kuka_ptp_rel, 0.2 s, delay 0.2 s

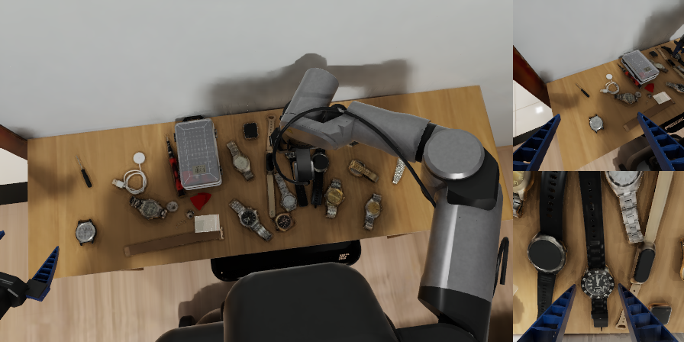R joints -85 -44 86 -78 92 -70 -35, 429 -117 31, 1 0 -100, -1 100 0, 54. L joints 35 41 69 -130 -73 -80 -58, 243 407 261, 74 -31 -59, -38 -92 1, 101. Camera 151 8 1031, 22 -3 -97, -13 -99 0

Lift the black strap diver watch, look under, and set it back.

R: PTP_REL {A1 0.12, A2 -0.07, A3 0.04, A4 -0.15, A5 0.20, A6 0.25, A7 0.17}
R: GRIP(34.2)
